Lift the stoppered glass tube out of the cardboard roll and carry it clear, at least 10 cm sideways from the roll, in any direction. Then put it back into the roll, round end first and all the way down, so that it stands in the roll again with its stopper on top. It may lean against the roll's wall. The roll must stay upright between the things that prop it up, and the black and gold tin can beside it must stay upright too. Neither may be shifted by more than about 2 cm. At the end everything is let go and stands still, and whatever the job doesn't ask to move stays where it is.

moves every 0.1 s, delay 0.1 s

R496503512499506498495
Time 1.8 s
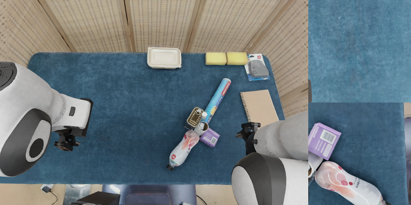C569 R567642258501600501488501401085e551559141 L442644276502600499490499401085e427558160

R491507523498512497495
R488509531497513496492
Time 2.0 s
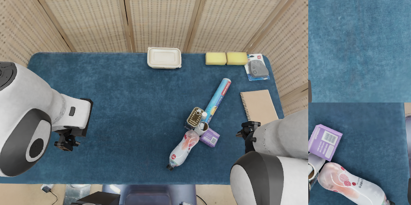C569 R566643262503600500479501402080e551557146 L442644276502600499490499401085e427558160

R489509530497513497495
R491505527498514496492
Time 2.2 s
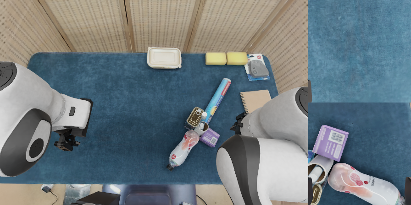C569 R564645268505600498470499405076e550554154 L442644276502600499490499401085e427558160

R489506526498514496495
R489508528498513496492
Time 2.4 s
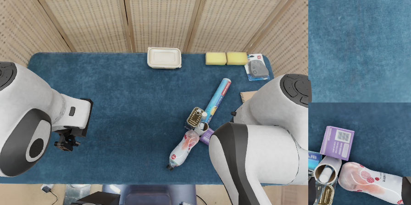C569 R561646274508600496460499408071e550552161 L442644276502600499490499401085e427558160

R491508528497513496495
R492508528497513496492
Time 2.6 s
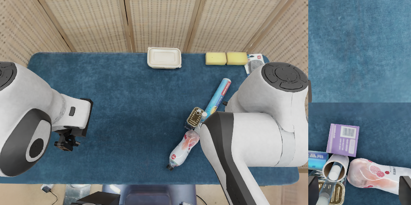C569 R559648279510599493451499413066e550551169 L442644276502600499490499401085e427558160

R490508527497513496500
R490509526498513496500
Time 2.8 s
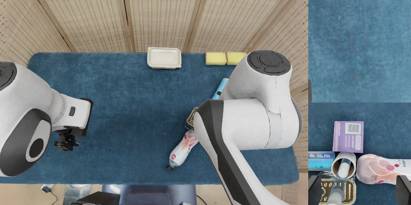C569 R557650285511599491443499418061e551550177 L442644276502600499490499401085e427558160

R491508525498513496500
R495505516498508498500
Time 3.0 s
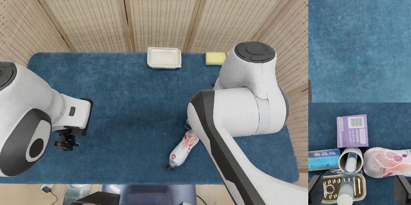C569 R555652290513598488435500424061e552551184 L442644276502600499490499401085e427558160

R496505513498506498500
R496505512499508498500
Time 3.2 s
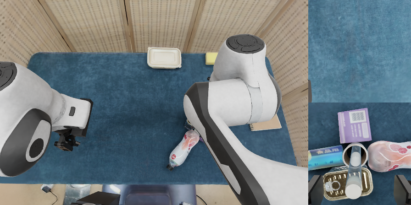C569 R555652292513598487432499427061e552551188 L442644276502600499490499401085e427558160

R494507514499507497500
R496506511498505498500
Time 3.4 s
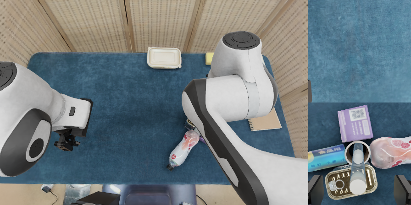C569 R553654295514598485428500431061e553552191 L442644276502600499490499401085e427558160

R498505507498505498500
R498505505499504499500
